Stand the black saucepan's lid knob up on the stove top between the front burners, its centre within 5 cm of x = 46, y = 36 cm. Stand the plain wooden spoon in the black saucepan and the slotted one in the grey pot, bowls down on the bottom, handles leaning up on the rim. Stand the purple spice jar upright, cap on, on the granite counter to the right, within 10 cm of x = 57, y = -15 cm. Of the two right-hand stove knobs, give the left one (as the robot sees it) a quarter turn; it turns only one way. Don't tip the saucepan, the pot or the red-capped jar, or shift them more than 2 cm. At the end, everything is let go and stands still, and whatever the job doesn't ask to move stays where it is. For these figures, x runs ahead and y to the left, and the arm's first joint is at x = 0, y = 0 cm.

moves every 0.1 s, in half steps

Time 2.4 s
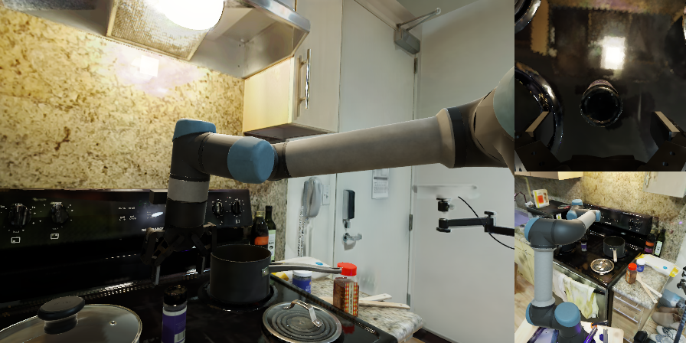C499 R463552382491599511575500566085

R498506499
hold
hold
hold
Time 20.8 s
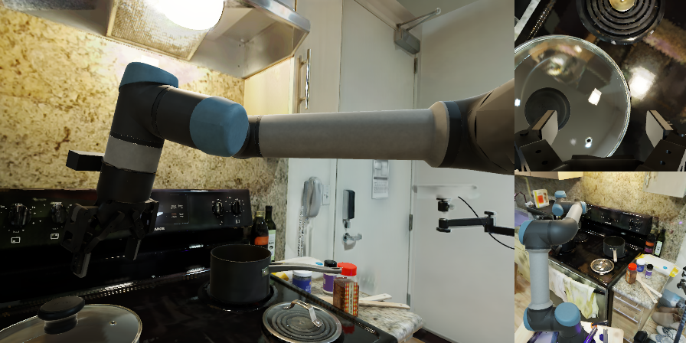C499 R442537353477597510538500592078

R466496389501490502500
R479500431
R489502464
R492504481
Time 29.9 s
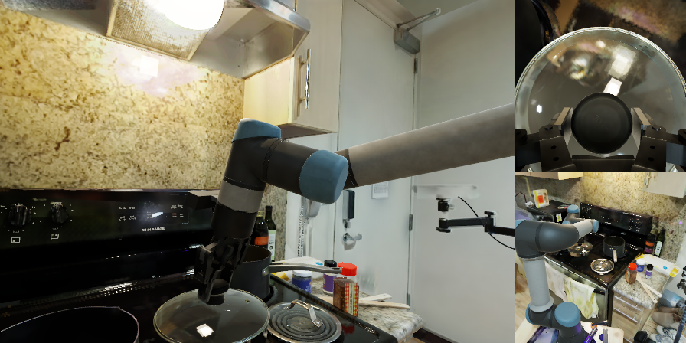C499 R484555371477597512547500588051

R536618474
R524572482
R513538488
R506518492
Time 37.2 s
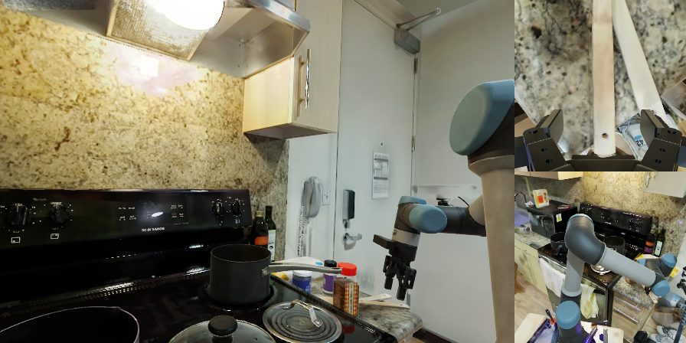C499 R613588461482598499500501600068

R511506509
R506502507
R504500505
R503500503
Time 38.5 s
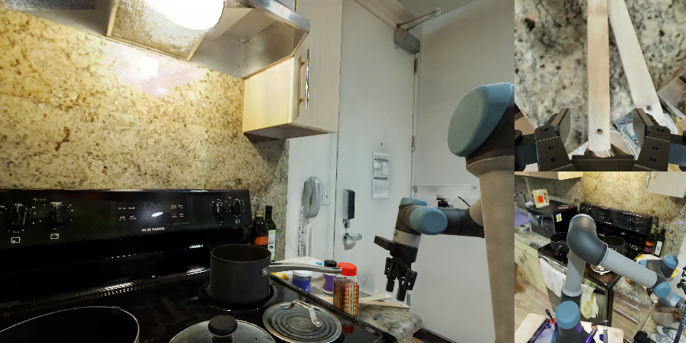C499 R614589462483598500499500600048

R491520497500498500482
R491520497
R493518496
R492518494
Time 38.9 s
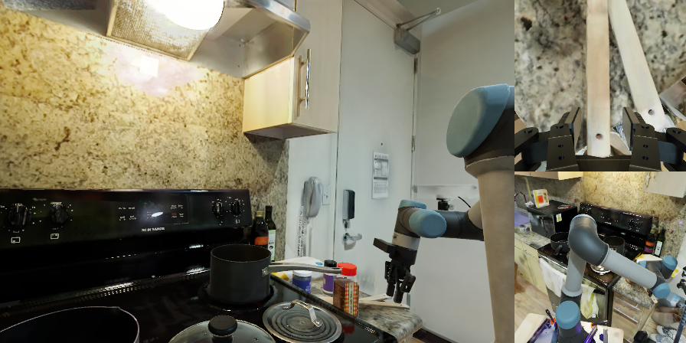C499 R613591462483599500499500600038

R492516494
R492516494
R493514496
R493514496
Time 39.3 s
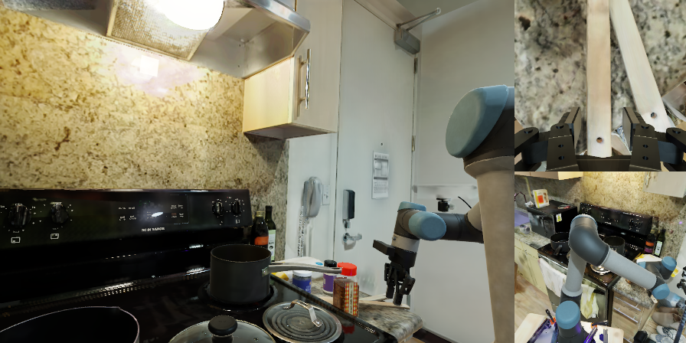C499 R613593462483599500499500600038

R493512496
R493512496
R494512495
R494512495
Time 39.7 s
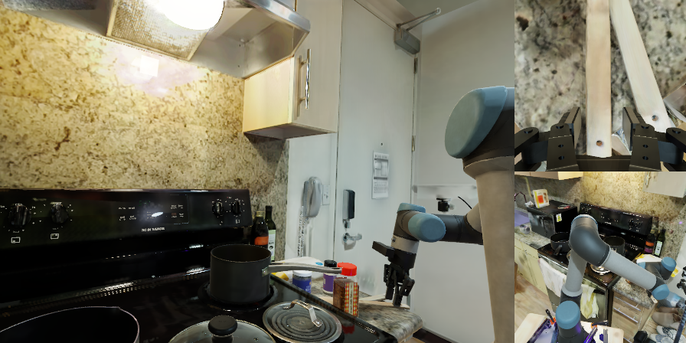C499 R613594462483599500499500600038

R494512495498498501500
R494512495
R492512494
R492512494
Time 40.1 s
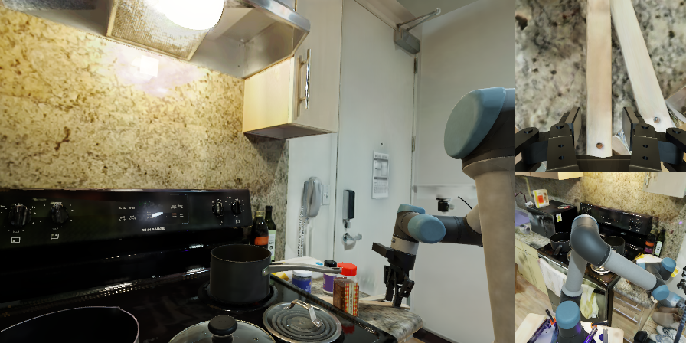C499 R612595462483598500498500600038

R492510494
R494508495
R494506495
R494506495
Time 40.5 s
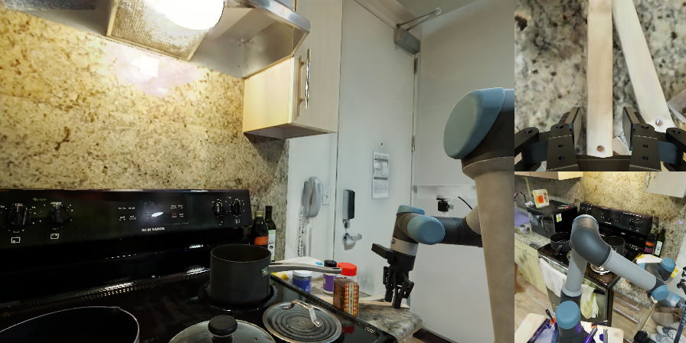C499 R612595462483598499498500600038

R497504497
R497504497
hold
hold
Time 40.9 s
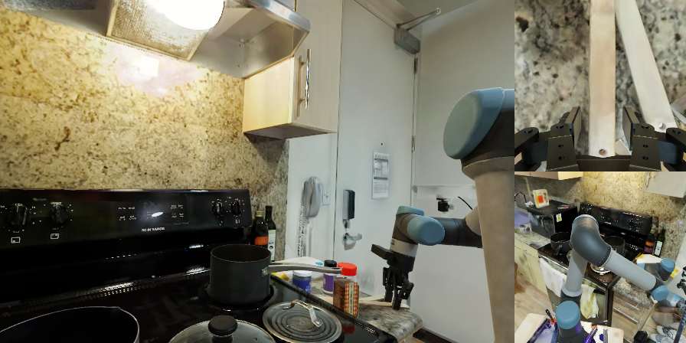C499 R612596461483598499498501600038

hold
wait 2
R501498502500500500462
R501498502502500499462
R501498502500500500462
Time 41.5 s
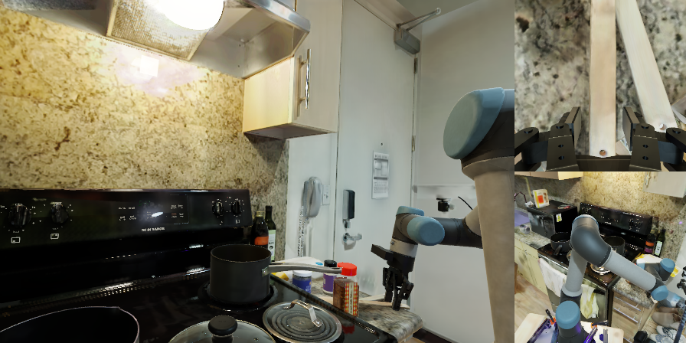C499 R611596461483598499498501600033

hold
R500500500500500500473
R500500500500500500477
R500500500500500500477
R500500500500500500477
R499490502
R498462509
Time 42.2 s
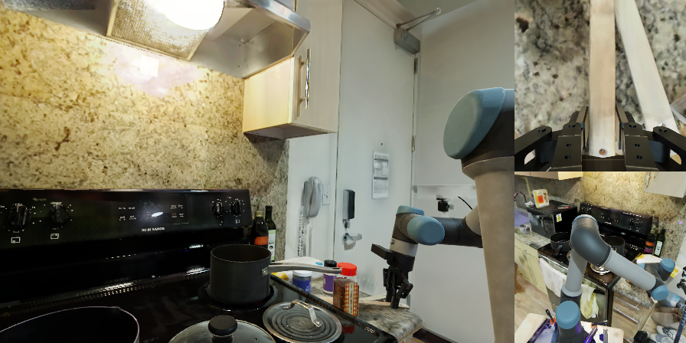C499 R611596461483598499498500600023

R494418514
R491364519
R484308517
R479260506501500498490
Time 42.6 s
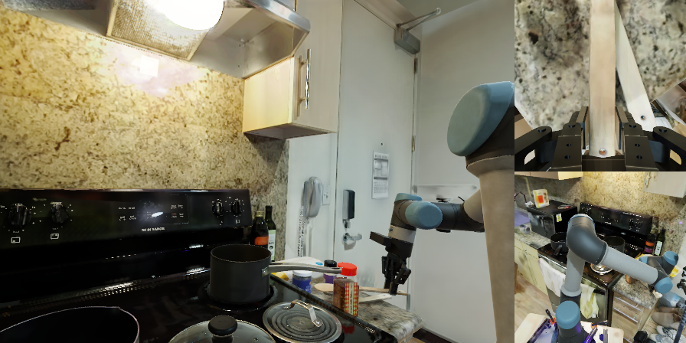C499 R611583463483598499498501600023

R482298501
R476274484
R472256463
R477304465
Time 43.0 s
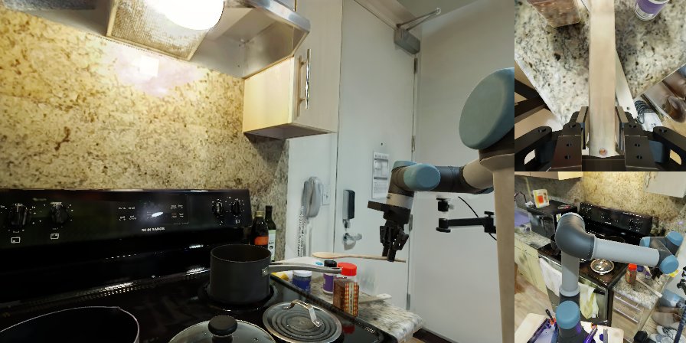C499 R608556462483599499498501600023

R473284445501502498490
R472282429
R470280415
R471298411
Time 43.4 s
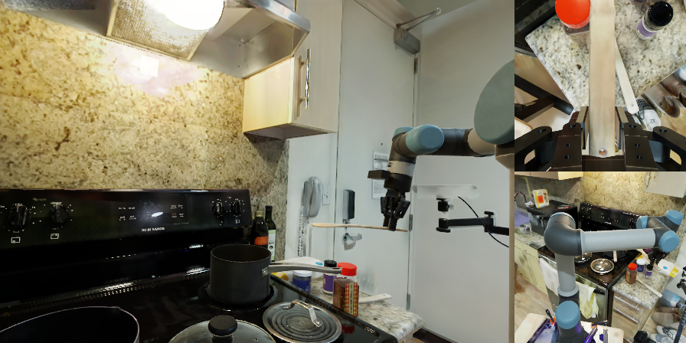C499 R605531455484599499499501600023

R477340423
R485392444
R492434465
R496462480
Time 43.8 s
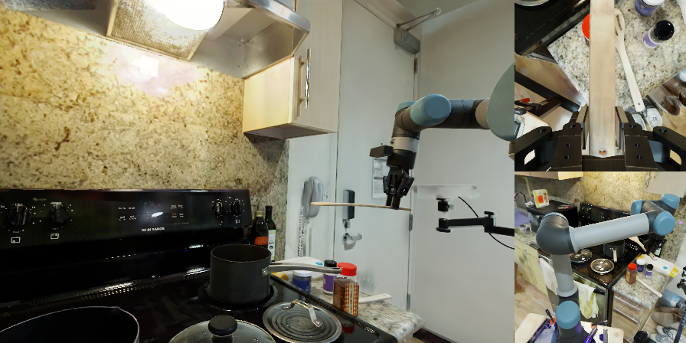C499 R602517448484599499499501600023

R497478489
R498486494
R499490496
R499494498
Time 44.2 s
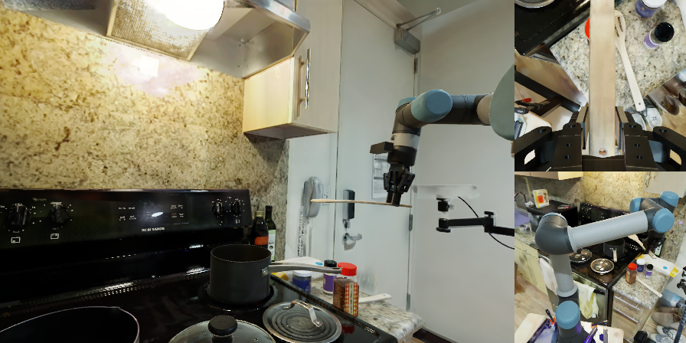C499 R602515447484599499499501600023

hold
hold
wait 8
R494504500
R477504499498500499490
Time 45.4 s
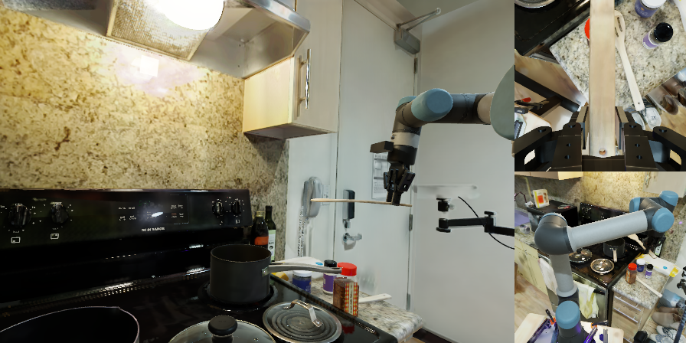C499 R602514447484599499499500600023

R451502498495502497490
R417502494493504496490
R379502488490504495490
R343502478488506493490
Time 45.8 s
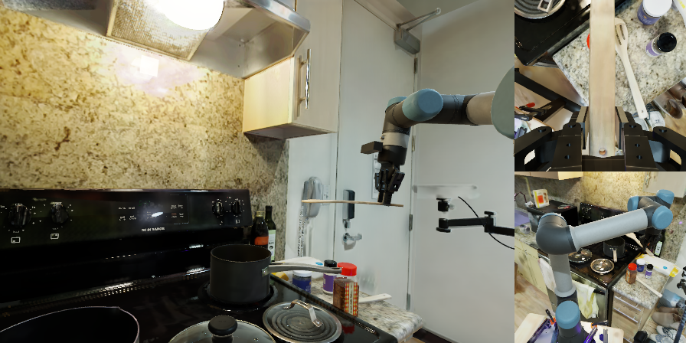C499 R593515446486599497500503600023

R310502465485506492490
R280504449484508488490
R255506428483508486490
R306504438488506487490
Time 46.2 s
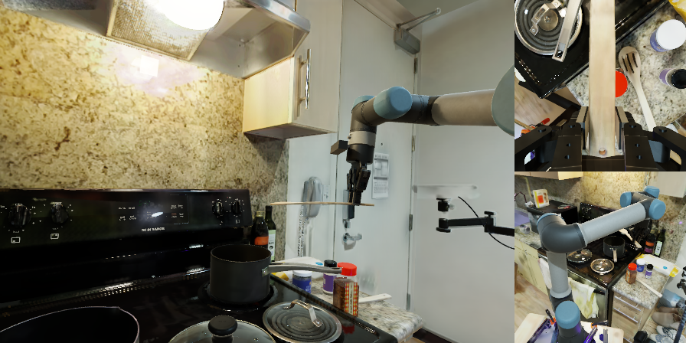C499 R568515441490599491503510599023

R291506417489508485490
R279508391490508482490
R322506410492506486490
R301510380493506483490
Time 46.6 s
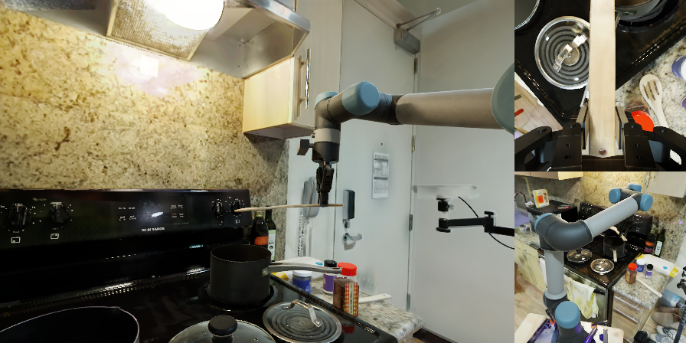C499 R543516430496599487507514599023

R288512351494508481490
R330510374497506484490
R314514341499508482490
R307516312500508479490
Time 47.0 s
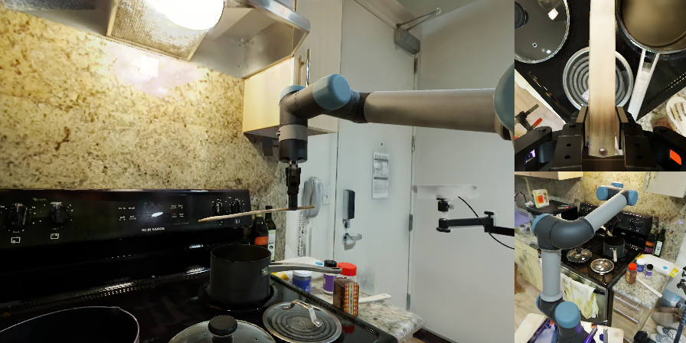C499 R521518414502599485511515598023

R348514343501506483490
R341516312502506480490
R342518287504506480490
R376514326506504484490
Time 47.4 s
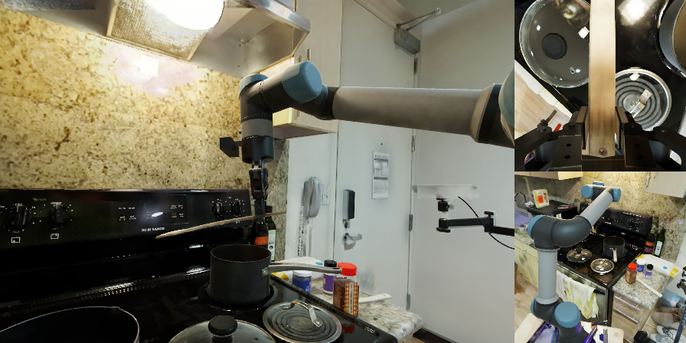C499 R501520392510598486515513598023

R377518301507506483490
R385520286509506483490
R390522266511506482490
R418516312509504487490
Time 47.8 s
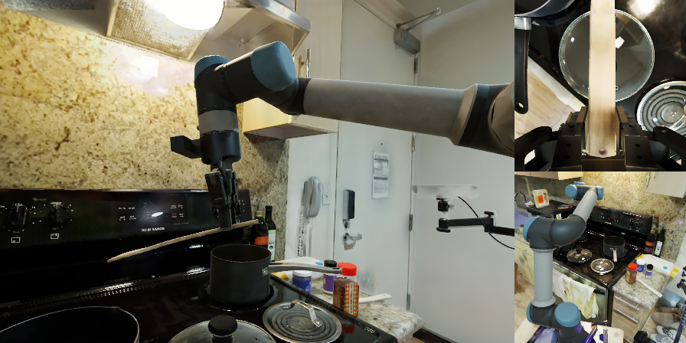C499 R487522367517598489518508598023

R429516313511504486490
R442516321511504488490
R450516329512504490490
R461514349510502493490
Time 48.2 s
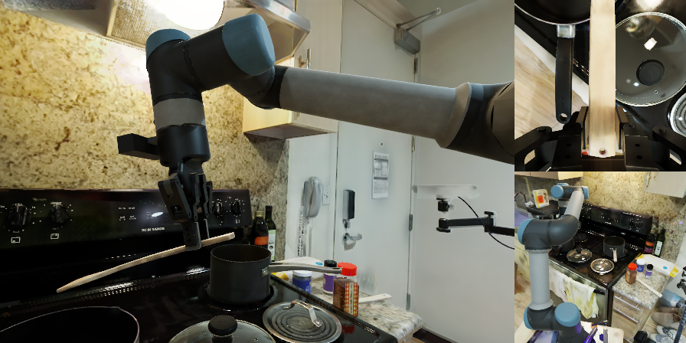C499 R479524345521597493520503598023

R473512383507502494490
R483508424505502496490
R491504455
R495502476
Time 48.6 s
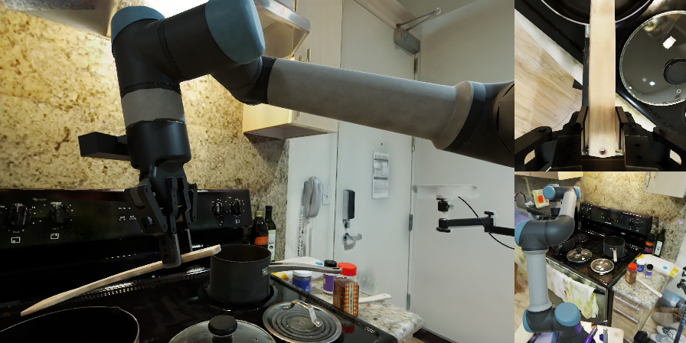C499 R476525334523597495520500598023

R497500490
R499500496
hold
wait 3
R484548503498500494490
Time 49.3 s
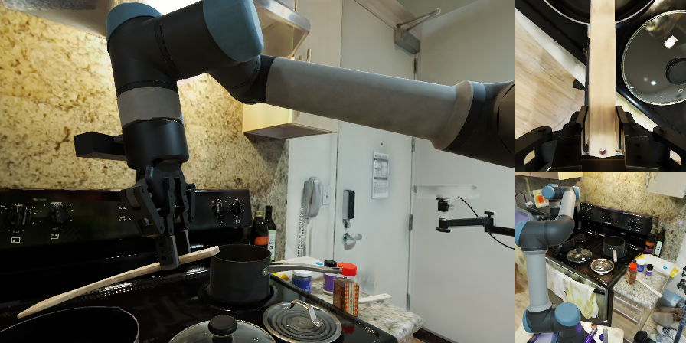C499 R476526333523597495521500598023

R459642504496500487490
R451690502496500480490
R459670502497500482490
R473624500497500489490
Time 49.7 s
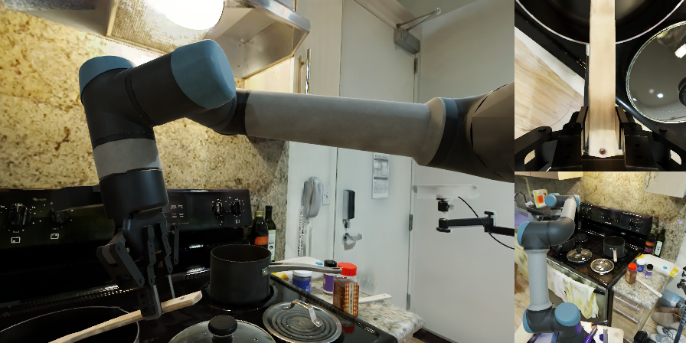C499 R471543334529595494521500598023

R487574500498500492490
R494538500
R498520499
R499510498
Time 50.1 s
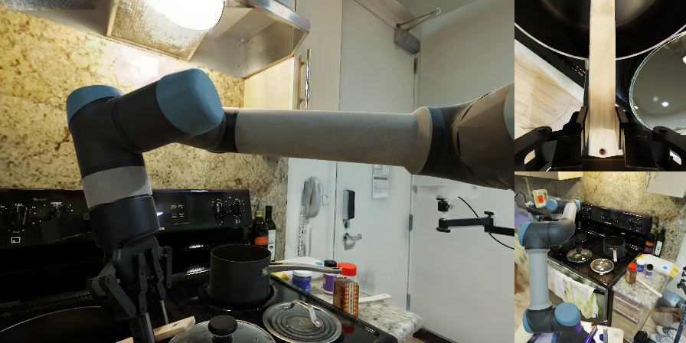C499 R470549334532595493521500598023

R500506500
hold
hold
hold
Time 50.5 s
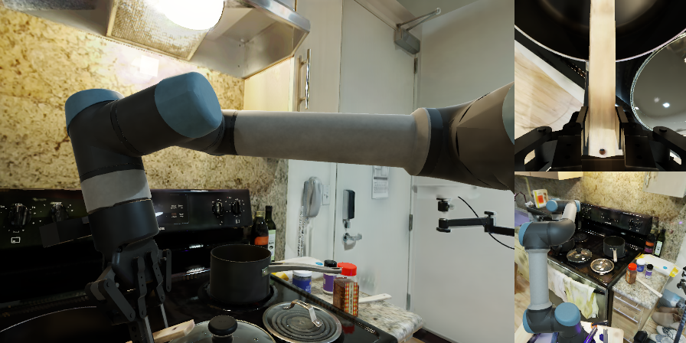C499 R470550334532595493521500598023

hold
hold
R500496500500500500517
R500494500500500500517
R500482500500500500517
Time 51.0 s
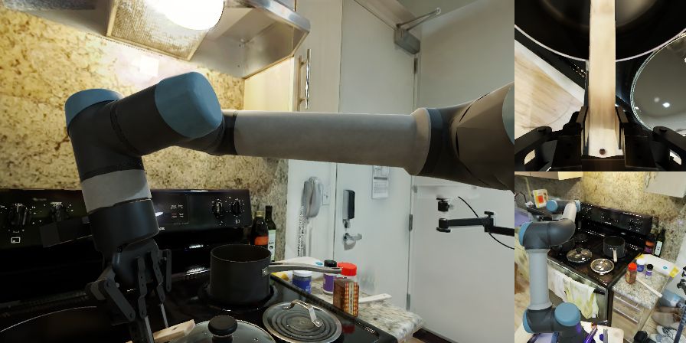C499 R470550334532595493521500598024

R500472500501500502517
R500462500501500502514
R500456500
R500450500
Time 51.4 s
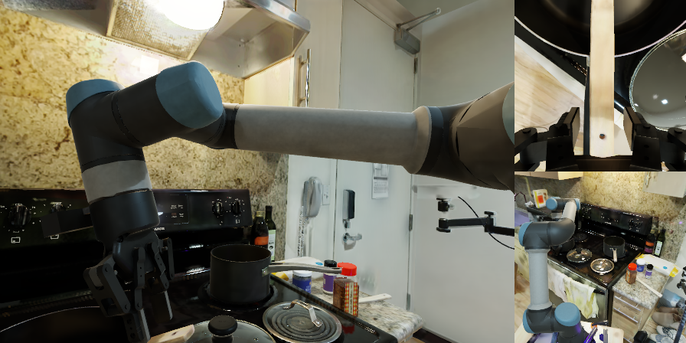C499 R470546334532595493521500598040

R500446500
R500452500
R500466500
R500478500
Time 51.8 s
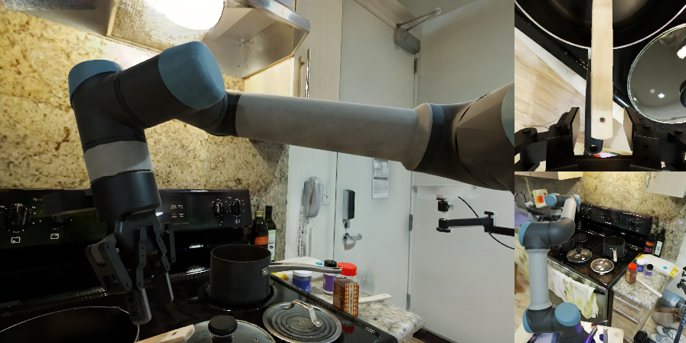C499 R470541334531595493521500598040

R498488501
R498494501
hold
hold
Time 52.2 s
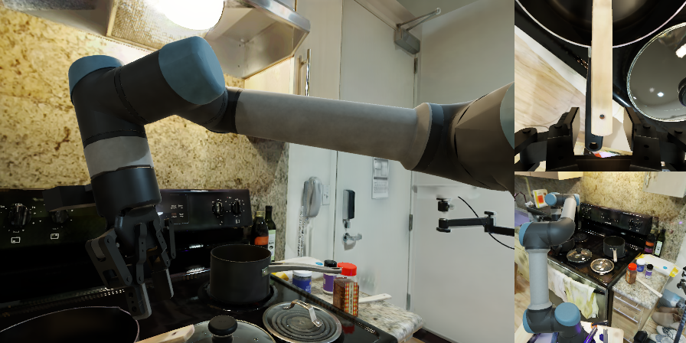C499 R470540334531595493521500598040

hold
hold
R502500508
R508500533498498501500
R517498570497496503500
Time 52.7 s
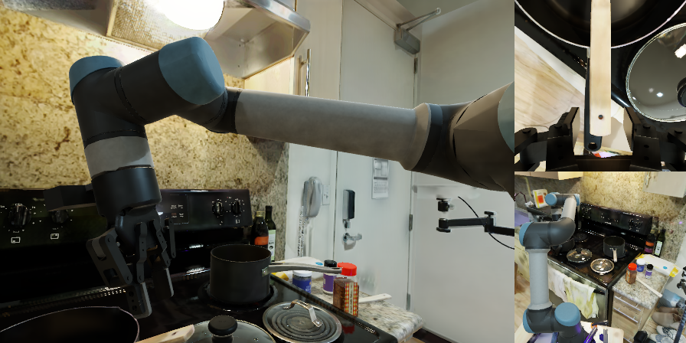C499 R470540335531595493520501598040

R531498618495494506500
R550496665493492511500
R571494706492490515500
R598494740493486517500
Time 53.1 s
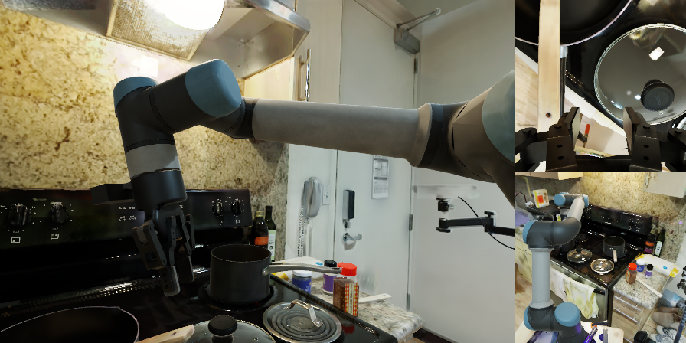C499 R475540353528595491517504598040

R584494694494490514500
R609496709496488514500
R635498720496486516500
R614498677498488513500
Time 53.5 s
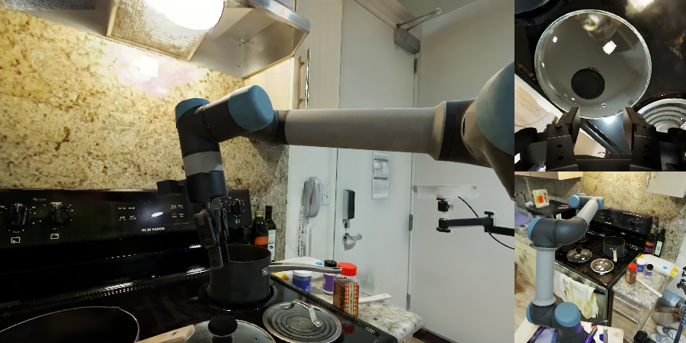C499 R487540379523597490512508599040

R644502695498486515500
R676504704500486515500
R647504660500488513500
R679508670502486514500
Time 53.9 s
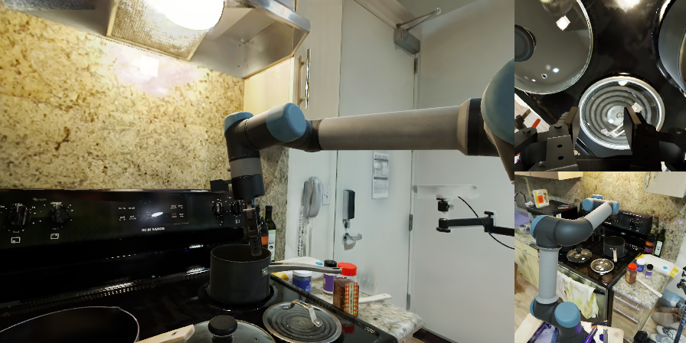C499 R504541402518598490505509599040

R705512668504486513500
R669508631503488511500
R696512631505486511500
R714516621505486509500
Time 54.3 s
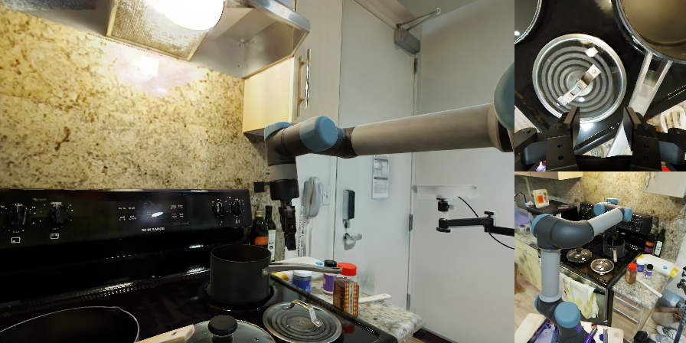C499 R526542420514599492499508600040

R735522615507484508500
R689518585506488507500
R691520572506488505500
R684520557507488504500
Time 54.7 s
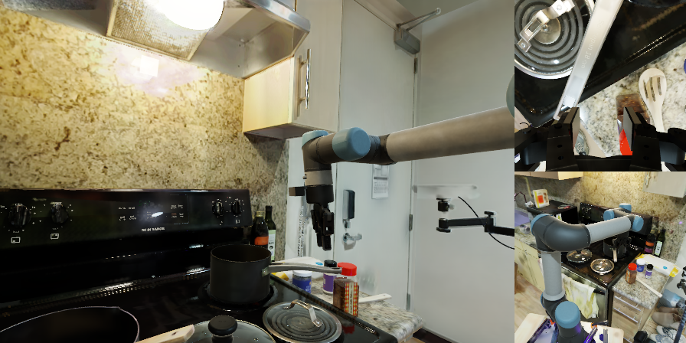C499 R551545432511599495493506600040

R683522547507488502500
R674520537507488502500
R647518524507490502500
R611514515504492501500
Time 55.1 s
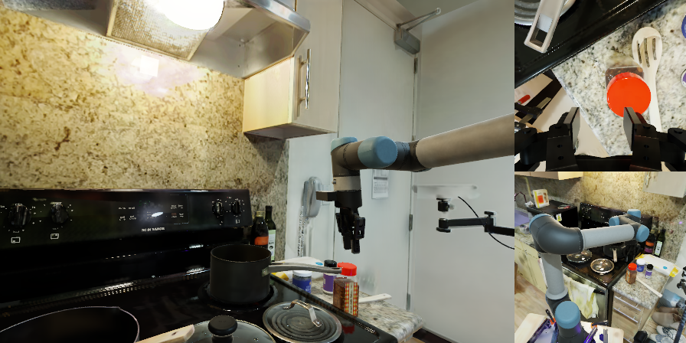C499 R571548437510599497488504599040

R573508507
R542504502
R523500499
R512500498
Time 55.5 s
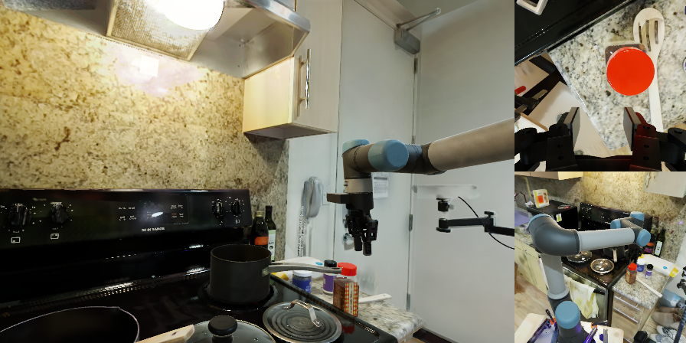C499 R578549438510599498487503599040

R506498498
hold
hold
hold
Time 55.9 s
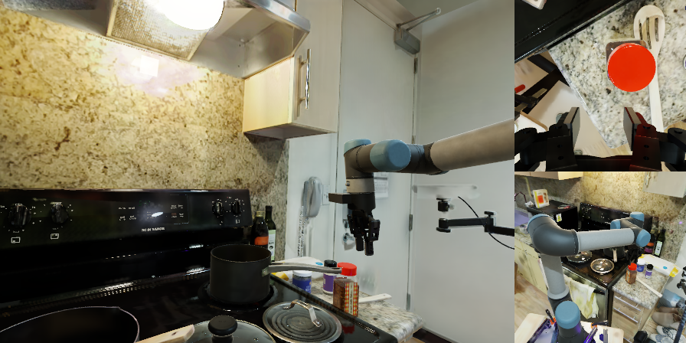C499 R579549438510599499487503599040

R496500499
hold
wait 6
R506518519499498502500
R525562563498492507500
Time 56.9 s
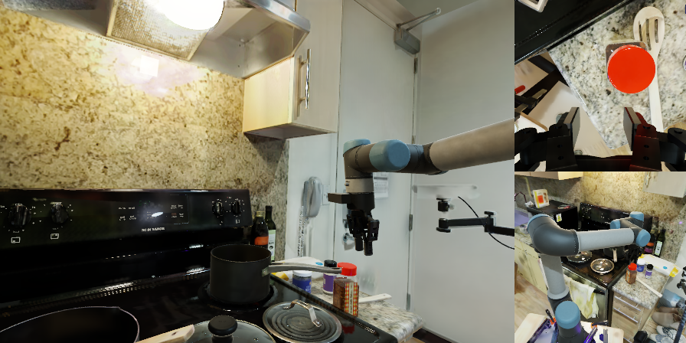C499 R578549438510599499486503599040

R555620619498482513500
R590682667497474518500
R583660642496478516500
R605688648499474517500
